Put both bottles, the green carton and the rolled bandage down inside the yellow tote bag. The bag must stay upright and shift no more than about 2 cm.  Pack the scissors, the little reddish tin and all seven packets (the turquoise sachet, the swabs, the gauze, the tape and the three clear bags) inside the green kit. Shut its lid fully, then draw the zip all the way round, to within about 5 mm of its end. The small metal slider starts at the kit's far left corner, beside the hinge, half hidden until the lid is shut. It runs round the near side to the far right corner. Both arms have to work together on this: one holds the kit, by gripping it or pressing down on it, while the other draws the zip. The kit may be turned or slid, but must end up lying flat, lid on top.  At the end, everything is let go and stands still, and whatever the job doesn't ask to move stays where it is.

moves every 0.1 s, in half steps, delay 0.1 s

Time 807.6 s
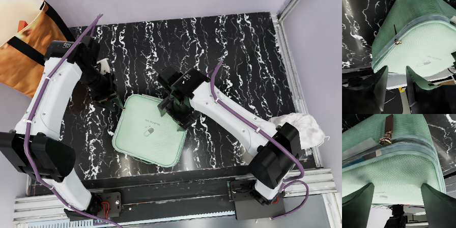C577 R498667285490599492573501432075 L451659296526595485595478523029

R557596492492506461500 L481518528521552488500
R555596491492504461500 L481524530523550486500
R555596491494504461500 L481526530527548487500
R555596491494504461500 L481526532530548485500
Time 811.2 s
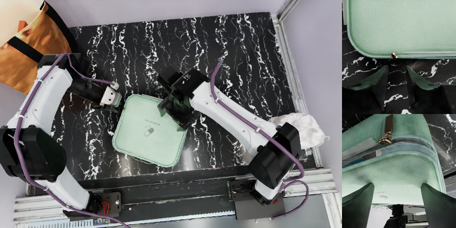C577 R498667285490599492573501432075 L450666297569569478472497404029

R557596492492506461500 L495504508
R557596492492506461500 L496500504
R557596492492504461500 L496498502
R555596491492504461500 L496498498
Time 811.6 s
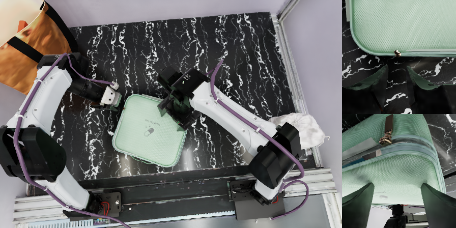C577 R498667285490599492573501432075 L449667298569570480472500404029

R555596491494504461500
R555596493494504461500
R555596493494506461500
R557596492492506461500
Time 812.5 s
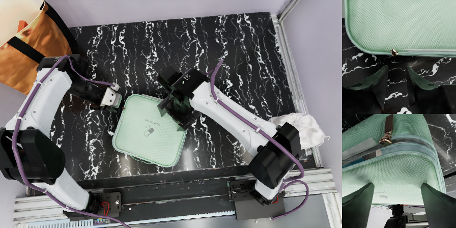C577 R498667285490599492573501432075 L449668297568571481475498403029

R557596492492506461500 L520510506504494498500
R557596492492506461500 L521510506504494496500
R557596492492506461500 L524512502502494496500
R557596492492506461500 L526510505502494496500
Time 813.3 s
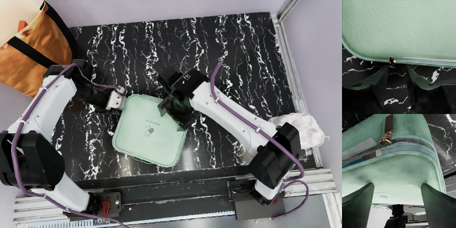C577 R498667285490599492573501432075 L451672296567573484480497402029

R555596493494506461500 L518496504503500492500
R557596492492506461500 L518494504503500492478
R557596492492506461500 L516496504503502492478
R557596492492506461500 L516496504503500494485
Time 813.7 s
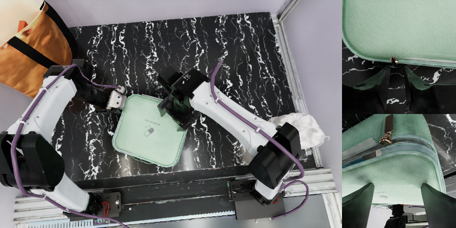C577 R498667285490599492573501432075 L451672297567573486482498402017

R557596492492506461500 L514496499501500494500
R557596492494506461500 L514496499501500494500
R555596491494504461500 L514496499499502494500
R555596491492504461500 L512496499
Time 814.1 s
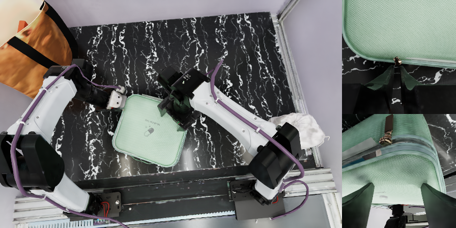C577 R498667285490599492573501432075 L451672297567573487482499402011

R557596492492506461500 L512496499
R557594492492506461500 L512496499
R555594493494506461500 L512496499
R555594493494506461500 L512496499
R555594493494506461500 L512496499
R555594493494506461500 L512496499
R557596494494506461500 L512496499
R557594494494506461500 L496498483498500496500
R557594494494506461500 L481502466496500500500
R557596492492506461500 L477502449
R557596492492506461500 L474502433492502499500
R557596492492506461500 L471502425492502501500
R557596492492504461500 L471502423492504501500
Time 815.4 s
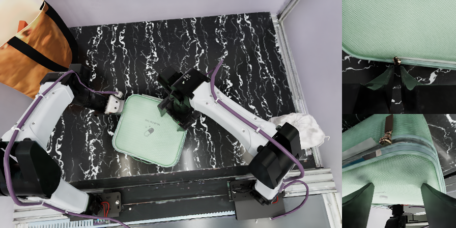C577 R498667285490599492573501432075 L450672293568572488483501402011

R555594491494504461500 L470500421492504503500
R555594491494504461500 L471500423492504503500
R555596493494506461500 L471500425492502503500
R557596494494506461500 L471500427492500503500
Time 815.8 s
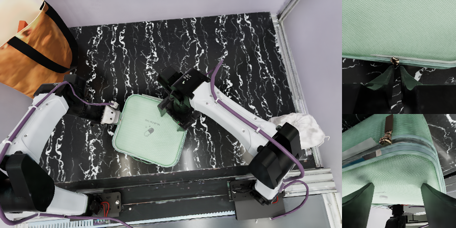C577 R498667285490599492573501432075 L448672284569571489483501401011

R557596494492506461500 L471502427492492503500
R557596492492506461500 L471502429490484503500
R557596492492506461500 L471500431490474503500
R555596491494504461500 L472500437488466503500
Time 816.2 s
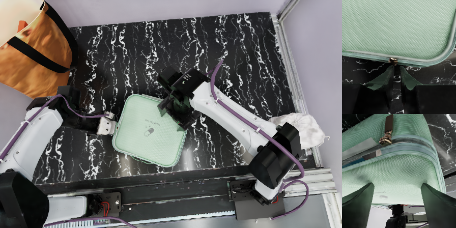C577 R498667285490599492573501432075 L446672277570571492487501401011

R555596491494504461500 L476500441486456503500
R557596492492504461500 L481500444484448500500
R557596492492506461500 L489500449484442498500
R557596492492506461500 L494500455484440498500
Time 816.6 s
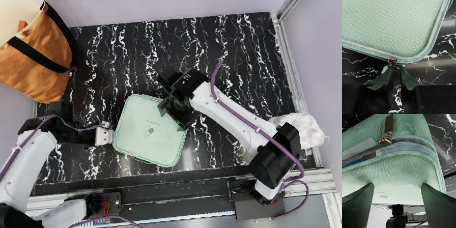C577 R498667285490599492573501432075 L443672268569572504505500400011

R555596491494506461500 L498500464484438496500
R555596493494506461500 L497502472484436498500
R557596494492506461500 L496504478484436500500
R557596492492506461500 L494504483484436502500
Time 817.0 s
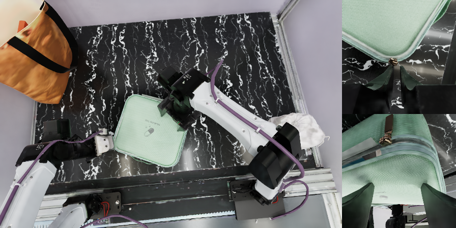C577 R498667285490599492573501432075 L444672260567572519530498405011

R557596492492506461500 L489506491483434508500
R555596491492506461500 L482508494485432513500
R555596491492506461500 L476510498482430516505
R555596493494506461500 L472510501484426521500
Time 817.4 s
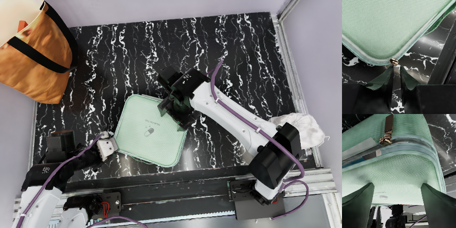C577 R498667285490599491573502432075 L448672256563572529548494412011

R555596493494506461500 L469510505484424521500
R557596496494508459500 L469510507486422521500
R557596494494508459500 L471508511490420517500
R557596496494508459500 L470506515494420516500
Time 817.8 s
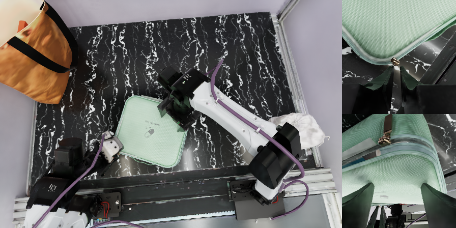C577 R498667284490599491574501433075 L450672253552576538566493425012

R557596498494508459500 L474504518497420514500
R557596498494508459500 L474502520501420512500
R557596498496508459500 L476502522503418510500
R557596498496508459500 L475500526505418509500
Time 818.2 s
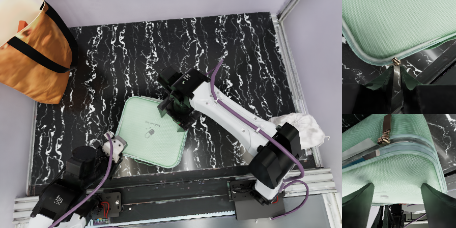C577 R498667284490599490574501433075 L453672252541579547580493441011

R556596500496508459500 L479500526505420509500
R557596498496508459500 L486498525505426507500
R557596498496508459500 L500496522507438507500
R557596498496508459500 L510494521507452507500
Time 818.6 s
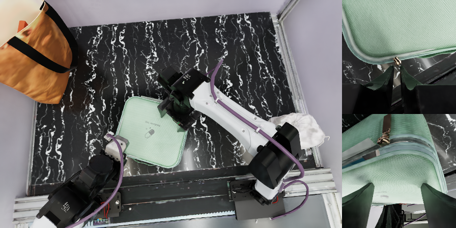C577 R498667284490599490574501433075 L457672251530579554591493459011

R557596498496508459500 L518492518507462507500
R557596498496508459500 L524492516509470507500
R557596498496508459500 L531490515512474505500
R557596498496508459500 L535490515512476503500
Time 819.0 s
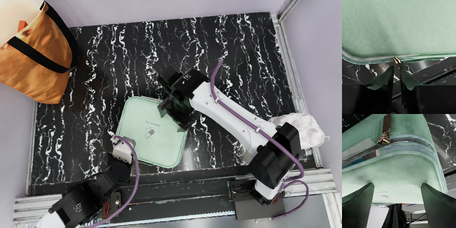C577 R498667284490599490574501433075 L463672249524579556594494467011

R557596498496508459500 L540482526520474498500
R557596498496508459500 L543476532529472495500
R557596498496508459500 L544484522529478495500
R557596498496508459500 L545492510526484497500
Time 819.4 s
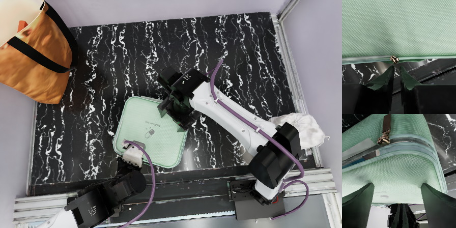C577 R498667284490599490574501433075 L470672246524579557595495468009

R557596498496508459500 L546486519526482497500
R557596498496508459500 L545478533528478497500
R557596498496508459500 L550470543531476495500
R557596498496508459500 L500500500500500500500
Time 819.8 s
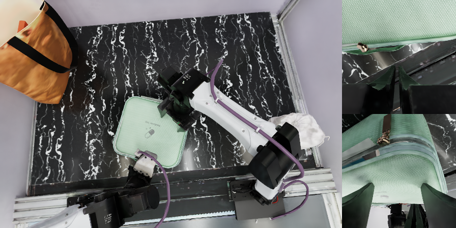C577 R498667284490599490574501433075 L478676239525581554593495464006

R557596498496508459500 L500500500
R557596498496508459500 L489500507
R557596498496508459500 L489498527511492507500
R557596498496508459500 L488500537515488510500
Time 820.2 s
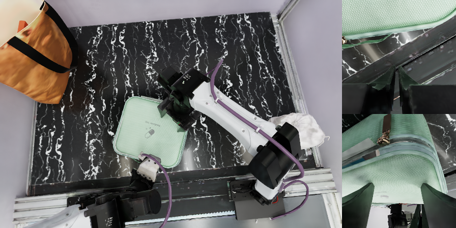C577 R498667284490599490574501433075 L480676234531583546591489460006

R557596498496508459500 L488496541519486508500
R557596498496508459500 L488494543521486508500
R557596498496508459500 L490492545521486506500
R557596498496508459500 L490492545521486506500
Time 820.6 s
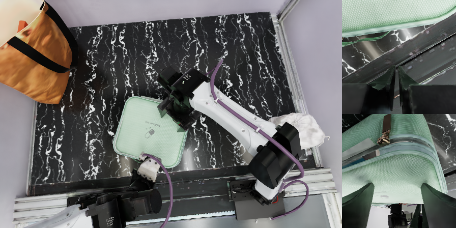C577 R498667284490599490574501433075 L480677233530584545591490459006

R557596498496508459500 L492488541522488504500
R557596498496508459500 L494486540520490502500
R557596498496508459500 L497486534516490500500
R557596498496508459500 L499488526514494499500
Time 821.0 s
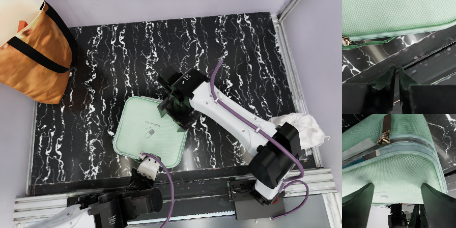C577 R498667284490599490574501433075 L479677236526583549592494462006

R557596498496508459500 L502490518510496499500
R557596498496508459500 L505492511506500499500
R557596498496508459500 L504496504
R557596498496508459500
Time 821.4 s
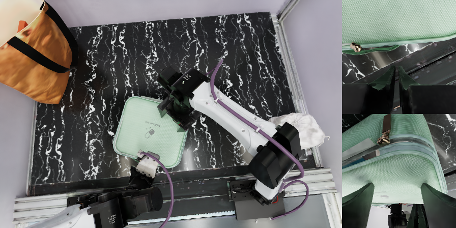C577 R498667284490599490574501433075 L479675239525581554593495464006

R557596498496508459500
R557596498496508459500
R557596498496508459500 L498502498498500500514
R557596498496508459500 L479484508506492501523
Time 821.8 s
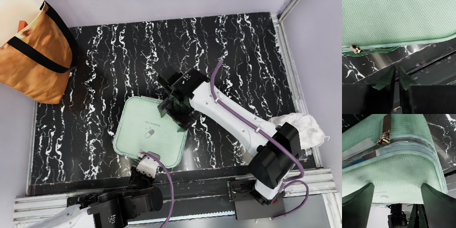C577 R498667284490599490574501433075 L479675239525580554593495463008

R557596498496508459500 L460466518514486501520
R557596498496508459500 L441450528522480502508
R557596498496508459500 L428444533526474505500
R557596498496508459500 L439464524517478508500
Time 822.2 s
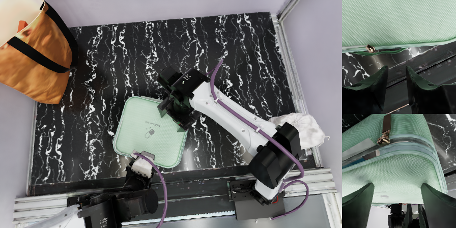C577 R498667284490599490574501433075 L476670242525575561594495467029

R557596498496508459500 L454486514509484511500
R557596498496508459500 L469502505503490510500
R557596498496508459500 L478506500501494508500
R557596498496508459500 L484506498499494506500
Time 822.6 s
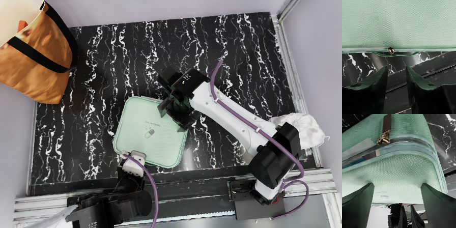C577 R498667284490599490574501433075 L471666244520571567596499472029

R557596498496508459500 L486506497499494506500
R557596498496508459500 L488504497498496504500
R557596498496508459500 L492502497
R557596498496508459500
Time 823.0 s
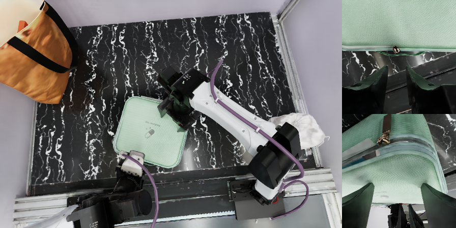C577 R498667284490599490574501433075 L469667244517572567597501475029

R557596498496508459500
R557596498496508459500 L504498498
R557596498496508459500 L504498500
R557596498496508459500 L504498500
R557596498496508459500 L504498500
R557596498496508459500
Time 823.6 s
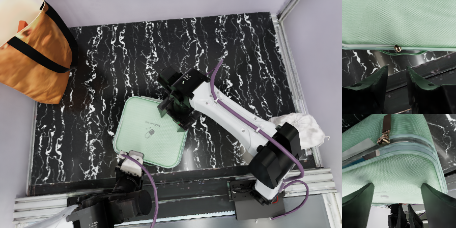C577 R498667284490599490574501433075 L469667244516572567597501475029

R557596498496508459500
R557596498496508459500
R557596498496508459500
R557596498496508459500
R557596498496508459500
R557596498496508459500
R557596498496508459500
R557596498496508459500
R557596498496508459500 L505506507
R557596498496508459500 L507514513
R557596498496508459500 L506520519
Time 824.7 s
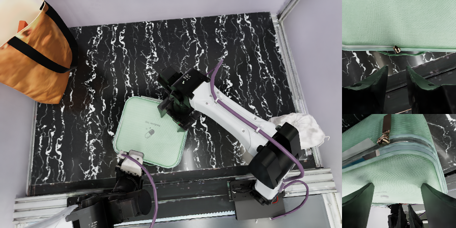C577 R498667284490599490574501433075 L469667245517572567597500475029

R557596498496508459500 L506524517
R557596498496508459500 L503528512500504504500
R557596498496508459500 L499532508499504506500
R557596498496508459500 L497532508497504506500
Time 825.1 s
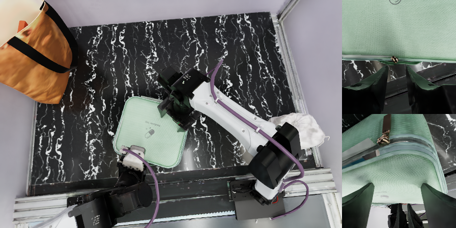C577 R498667284490599490574501433075 L471667248518571568597498476029

R557596498496508459500 L497532508497504506500
R557596498496508459500 L497530506497504506500
R557596498496508459500 L496526502497504506500
R557596498496508459500 L496524498497504506500
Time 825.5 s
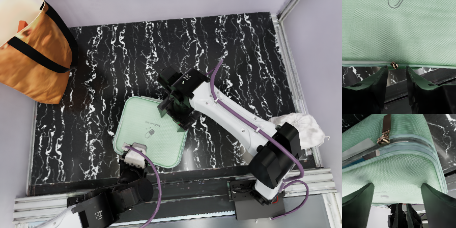C577 R498667284490599490574501433075 L472669250518571568597499475030

R557594498496508459500 L494524497
R557594498496508459500 L494524497
R557594498496508459500 L494524497498500504478
R557594498496508459500 L494524499498500502478
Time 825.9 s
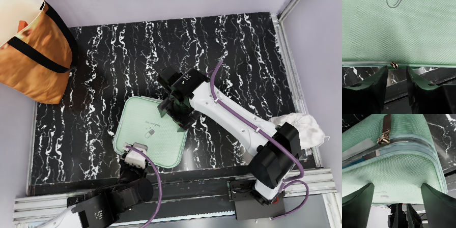C577 R498667284490599490574501433075 L471669250518571568597500474027

R557594498496508459500 L496524498498500502484
R557596498496508459500 L498522498
R557596498496508459500 L498522498
R557594498496508459500 L498522498
R557596498496508459500 L498522498
R557596498496508459500 L498522498
R557594498496508459500 L498522498
R557594498496508459500 L498522498
R557596498496508459500 L498522498
R557594498496508459500 L498522498
R557596498496508459500 L498522498
R557594498496508459500 L498522498
R557594498496508459500 L513512491498498496500
R557596498496508459500 L528502485497496492500
R557594498496508459500 L540502482497498492500
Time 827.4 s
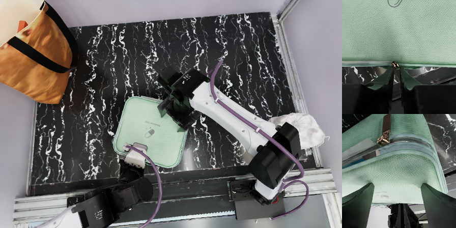C577 R498667284490599490574501433075 L471669250518572568597500474010

R557594498496508459500 L548500481497498492500
R557596498496508459500 L555502477495500491500
R557596498496508459500 L555504477495500491500
R557596498496508459500 L557504475495502493500
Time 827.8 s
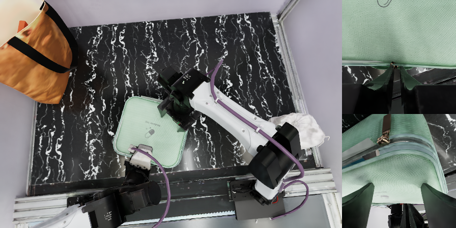C577 R498667284490599490574501433075 L476669249516572568597501476011

R557596498496508459500 L557504475495502493500
R557596498496508459500 L557504475497502494500
R557594498496508459500 L555504475497502494500
R557596498496508459500 L551504475497500494500
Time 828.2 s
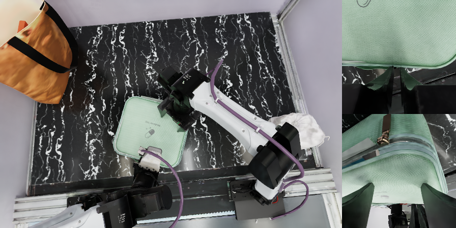C577 R498667284490599490574501432075 L482669247516572568597501476011

R557596498496508459500 L549504477495498493500
R557594498496506459500 L541506476495488493500
R557596498496506459500 L528508477494478495500
R557596498496506459500 L524508476496466498500
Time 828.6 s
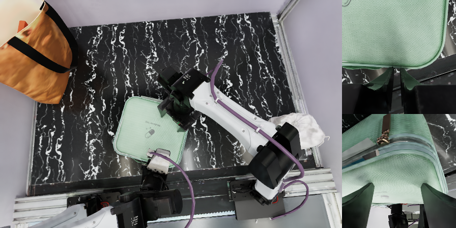C577 R498667284490599490574501432075 L488669245515572568598501478011

R557596498496508459500 L527508474496458496500
R556596500496508459500 L531506475497452494500
R554596501498508460500 L530506477499446492500
R554596503498508460500 L532504483499446492500
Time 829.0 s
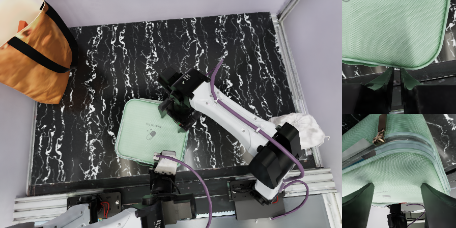C577 R499667283490599489574500433075 L492669244504572569600503491011

R552596505500508462500 L533504487501444492500
R552596507500508462500 L531504493501456492500
R552596507500508462500 L524504496503468492500
R552596507500508462500 L518504498503478492500
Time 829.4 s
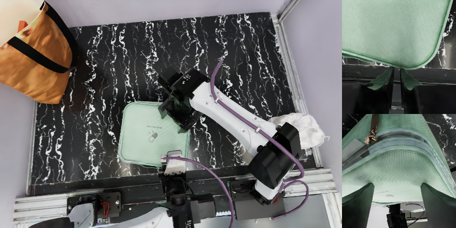C577 R499667283491599488574499433075 L499669243488572568599502515011

R552596507500508462500 L518504500503484492500
R552596507500508462500 L522504500503488492500
R552596507500508462500 L524504500503490490500
R552596507500508462500 L528504501503492490500
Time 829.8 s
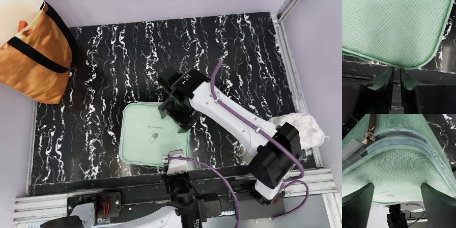C577 R499667283491599488574499433075 L501669243484572567598502521011

R552596507500508462500 L530504501503492490500
R552596507500508460500 L528504501503494490500
R552596507500508462500 L524504500503494490500
R552596507500508462500 L518504500503496490500
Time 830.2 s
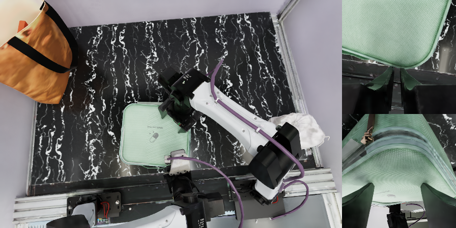C577 R499667283491599488574499433075 L503669244484572567597501523011

R552596507500508462500 L510504501503496494500
R552596507500508462500 L508504501502496496500
R552596507500508462500 L508504501
R552596507500508462500 L506504501
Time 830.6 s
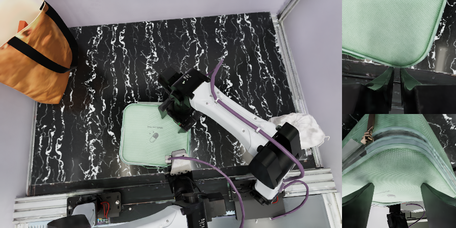C577 R499667283491599488574499433075 L504669244485573567597499523010

R552596505500508462500 L502504500
R552596507500508462500 L500504500
R552596505500508462500 L498504500
R552596507500508462500 L498504500
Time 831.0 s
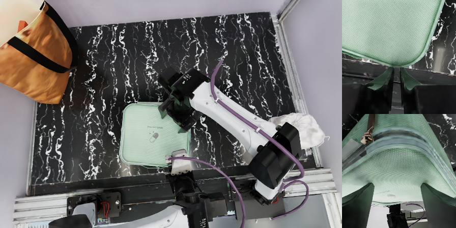C577 R499667283491599488574499433075 L505669244485573567597498524010

R552596507500508462500 L498504500
R552596507500508462500 L498504502
R552596507500508462500 L496504502
R550596505500508462500 L496504502
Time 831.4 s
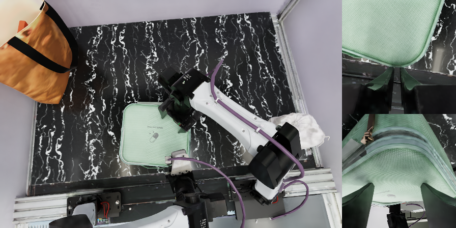C577 R499667283491599488574499433075 L505669244485572567597497525010

R552596505500508462500 L496504500
R552596507500508462500 L498502496502502502514
R552596507500508462500 L499502494502502502514
R552596507500508462500 L500490484500502504511
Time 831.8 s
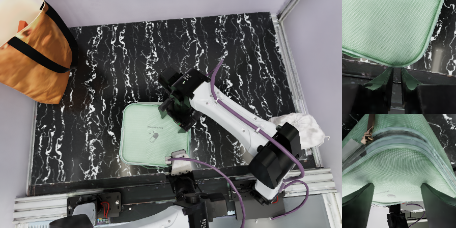C577 R499667283491599488574499433075 L506669244486572567597495526018

R552596505500508462500 L493472473499502506500
R540582504499508468500 L491458465499504506500
R528566503498510476500 L490450461499502508500
R520550504500510482500 L454450479491500511540
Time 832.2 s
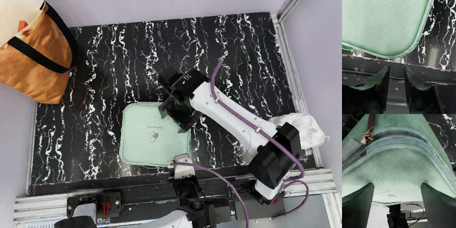C577 R499667283491599488574499433075 L510668241488572568596491526024

R514536505499510486500 L420452498482498516540
R507524509503510490500 L390456511472496519540
R503510512505510494500 L376448518466496519514
R503482512505510494500 L376448514464500519509
